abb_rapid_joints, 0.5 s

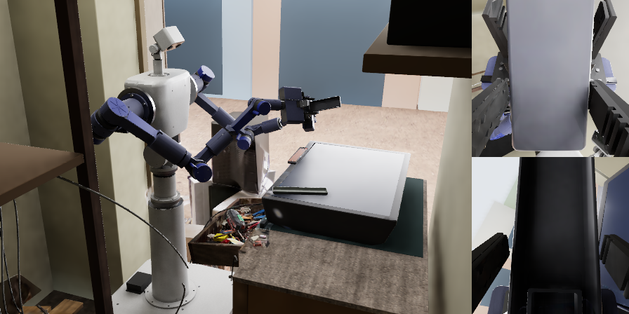R joints -47 116 56 -78 8 45 64, 600 235 342, 69 71 -14, 23 -41 -88, 56. L joints 42 77 -82 -66 -128 76 -6, 563 258 322, 5 -90 43, -23 41 88, 47. Camera 953 -1676 813, -32 88 -34, 94 34 0
T_ROB_R: MoveAbsJ [-46.8,116.1,56.5,-78.3,7.6,45.1,63.7], vmax, fine, tool0;
T_ROB_R: g_MoveTo 56.0;
T_ROB_L: MoveAbsJ [42.3,77.3,-81.8,-65.6,-128.0,76.0,-6.1], vmax, fine, tool0;
T_ROB_L: g_MoveTo 47.0;

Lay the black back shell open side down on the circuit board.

T_ROB_R: MoveAbsJ [-45.9,114.8,55.2,-79.0,9.5,45.6,62.2], vmax, fine, tool0;
T_ROB_R: g_MoveTo 71.9;
T_ROB_L: g_MoveTo 38.4;
